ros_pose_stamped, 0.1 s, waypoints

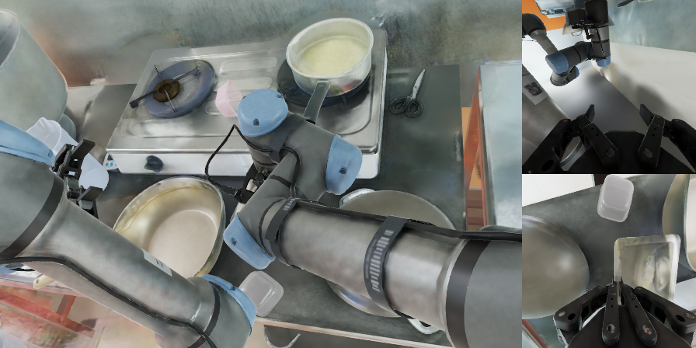R 419 217 98, 3 10 -99, 27 96 10, 5. L 311 451 397, 38 -80 46, 86 49 14, 87. Camera 11 -23 843, 51 34 -79, 20 -94 -27
right_pose: {position: {x: 0.4191, y: 0.2173, z: 0.0984}, orientation: {x: 0.136, y: 0.989, z: 0.050, w: 0.010}}
right_gripper: {position: 0.0052}
left_pose: {position: {x: 0.3113, y: 0.4510, z: 0.3969}, orientation: {x: 0.314, y: 0.416, z: -0.397, w: 0.756}}
left_gripper: {position: 0.0870}

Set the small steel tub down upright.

right_pose: {position: {x: 0.4188, y: 0.2157, z: 0.0910}, orientation: {x: 0.136, y: 0.990, z: 0.047, w: 0.010}}
right_gripper: {position: 0.0001}
left_pose: {position: {x: 0.3118, y: 0.4510, z: 0.3969}, orientation: {x: 0.315, y: 0.415, z: -0.395, w: 0.757}}
left_gripper: {position: 0.0876}
